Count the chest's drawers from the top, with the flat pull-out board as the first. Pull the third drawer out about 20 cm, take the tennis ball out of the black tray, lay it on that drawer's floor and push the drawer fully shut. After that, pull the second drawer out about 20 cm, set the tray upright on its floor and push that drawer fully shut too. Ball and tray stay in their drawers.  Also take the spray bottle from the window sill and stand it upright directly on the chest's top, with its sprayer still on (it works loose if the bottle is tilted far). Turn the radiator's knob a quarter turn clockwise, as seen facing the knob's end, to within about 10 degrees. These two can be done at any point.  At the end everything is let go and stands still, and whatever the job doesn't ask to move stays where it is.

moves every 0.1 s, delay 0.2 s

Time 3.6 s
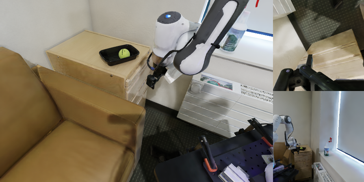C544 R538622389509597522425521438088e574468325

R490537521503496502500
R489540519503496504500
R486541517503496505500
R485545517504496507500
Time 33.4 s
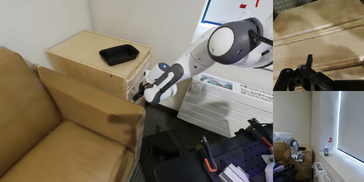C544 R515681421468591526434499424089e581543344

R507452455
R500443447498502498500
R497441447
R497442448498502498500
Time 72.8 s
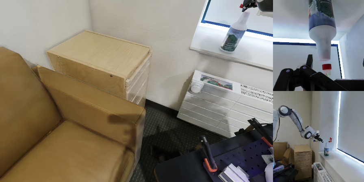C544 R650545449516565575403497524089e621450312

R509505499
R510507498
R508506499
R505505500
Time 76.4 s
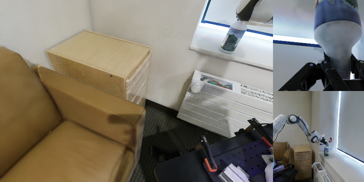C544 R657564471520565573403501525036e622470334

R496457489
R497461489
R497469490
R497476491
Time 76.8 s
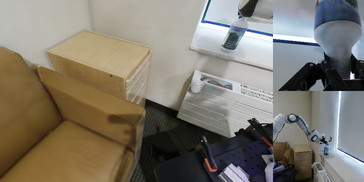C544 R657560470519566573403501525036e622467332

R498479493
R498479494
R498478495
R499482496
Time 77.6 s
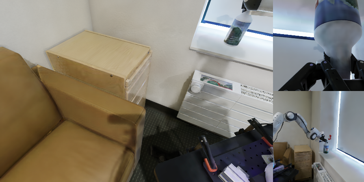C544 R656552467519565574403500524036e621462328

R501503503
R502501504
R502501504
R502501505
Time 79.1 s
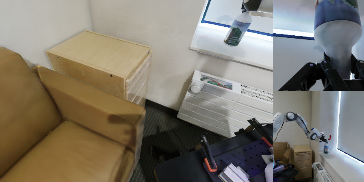C544 R656553468519564574403501524036e621463328

R455502465499494501490
R453500460498494501490
R454496456498494501490
R455494454498494501490
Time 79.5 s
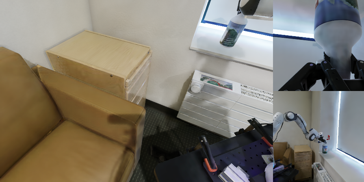C544 R647555465515563576402500519036e619461327

R456494452498494500490
R466495459498496500490
R466496459498496500490
R464496459498496500490
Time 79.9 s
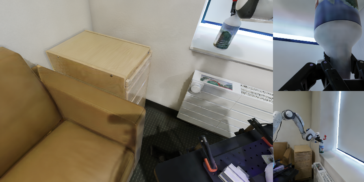C544 R634555457510563577401500513036e616457323

R461496457498495500490
R468495462498496500490
R466495462498496500490
R465494462499496500490
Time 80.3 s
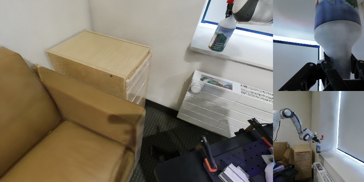C544 R625556451507563577400500509036e614454319

R461494461499495500490
R468495466499497500490
R467495467498497500490
R465495468499496499490
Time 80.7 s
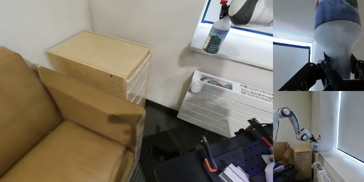C544 R615556444502563577400500503036e611451316

R460495468499495499490
R469495471499496498490
R467496473499496498490
R466496475499495498490
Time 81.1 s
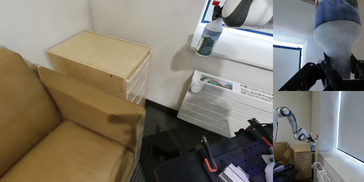C544 R603556439498564577400498499036e608450313

R461496475499494498490
R469495478499496498490
R468495480499496498490
R466496482500495497490
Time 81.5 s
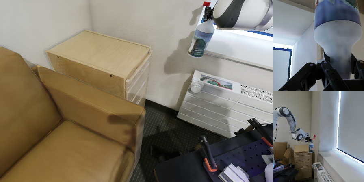C544 R591557436494564577400498494036e604449312

R461496483500494497490
R469496484500495497490
R467498487500495498490
R466499491500495498490
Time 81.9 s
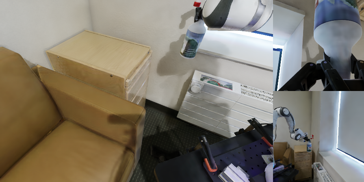C544 R579557434490564576401498489036e600449312

R462500494500495497490
R469500497500496497490
R466501501500496498490
R463502504500495498490
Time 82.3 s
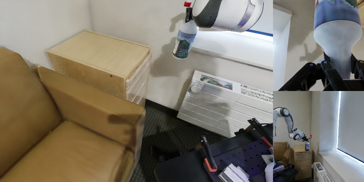C544 R568557432486564576401498484036e597449311

R460504506499494498490
R468504505499495498490
R465505505499495498490e480507503
R463506506498495497490e478508502
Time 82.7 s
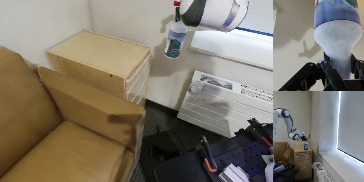C544 R555557433482563576402498478036e592451313

R458506507498495498490
R465504505498496499490
R465504507498496498490
R465505508498495498490
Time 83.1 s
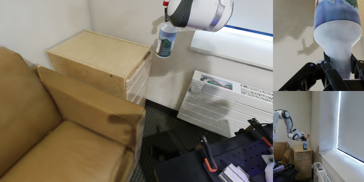C544 R542558435478563575404499473036e586454315

R461506509498495497490
R468505507498495498490
R466506507498495497490
R464506508498495497490
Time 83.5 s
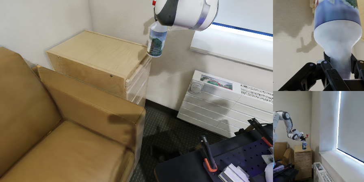C544 R533559437475563574405499469036e582457316

R459506509498494497490
R466505507498495498490
R464506508498495498490
R463507509498495498490
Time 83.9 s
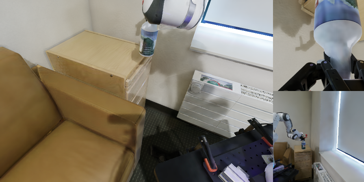C544 R519560439471563572407499464036e576461318

R459507510498494497490
R466506508498495498490
R463506508499495498490
R461507508499495498490
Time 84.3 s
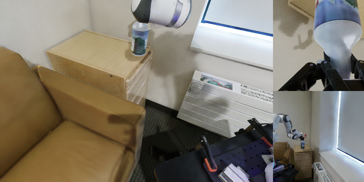C544 R508561442468563571409499459036e571465319

R458508510498494497490
R457516510498494498490
R457523510499494498490
R471521508499496498490
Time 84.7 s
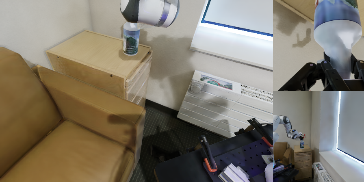C544 R496562444464563569411499455036e566470321

R484528506499497498490
R494531504498498498490
R499529503
R500526502
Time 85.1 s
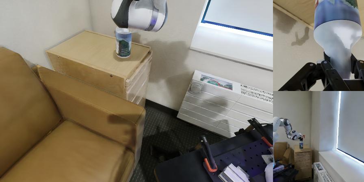C544 R489569445463563568412499452036e562477323

R500517502
R499509502
R500505500500499499539
R501504499500499498539
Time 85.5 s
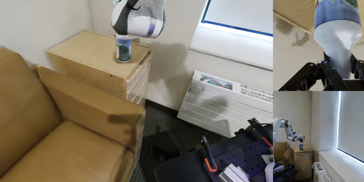C544 R489574446463564567412499452036e561481325

R501504499500499498539
R502510496498499497530
R505517492497499497521
R507521490496499496511
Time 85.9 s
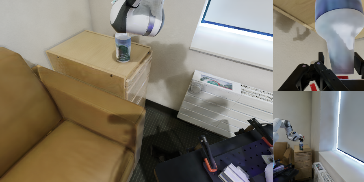C544 R488571448462561569412499453059e561481325

R512513480496499496500
R517504471496498496500
R524490458496499496500
R530477446496499497500
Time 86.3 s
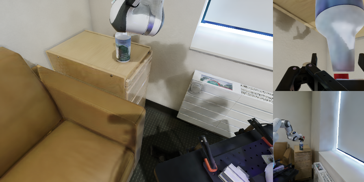C544 R488570448462561570412499452075e561480325

R534469438495499497500
R537467432494499497500
R532480443494499496500
R525494455494499496500
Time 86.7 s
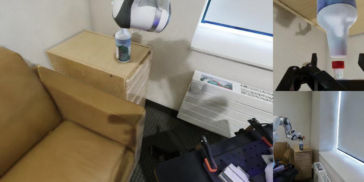C544 R493559439462560570412500453075e565469319

R519507467495499496500
R515515476495499496500
R512517482495499496500
R510515484496499497500
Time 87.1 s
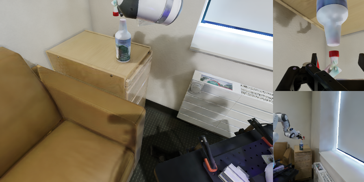C544 R497554431462561569412499452075e570461313

R507511487496499498500
R503505491497499499500
R502501495
hold
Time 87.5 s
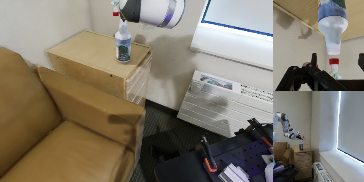C544 R499558428463564568412500452075e570460313

hold
R500501502
R499501502
R498501501
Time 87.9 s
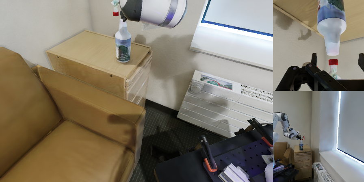C544 R500557427463564567413500452075e571459312

R498501501
R498500502
R498500502
R499500502
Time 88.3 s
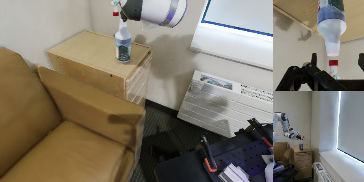C544 R500558427463565566413500451075e571459312

R499500502
R499500502
R499500502
R499500502
R499501502
R499501502
R499501502
R499502501
R500502501
R500502501
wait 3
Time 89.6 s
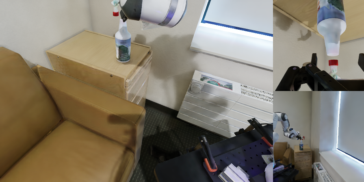C544 R499558427463565566413500451075e571459312

hold
hold
hold
hold
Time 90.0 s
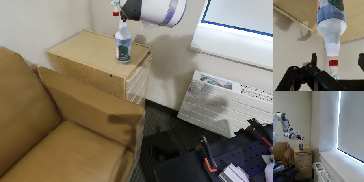C544 R499558427463565566413500451075e571459312

hold
hold
hold
hold
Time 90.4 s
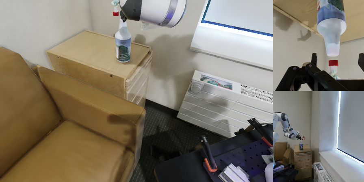C544 R499558427463565566413500451075e571459312

done
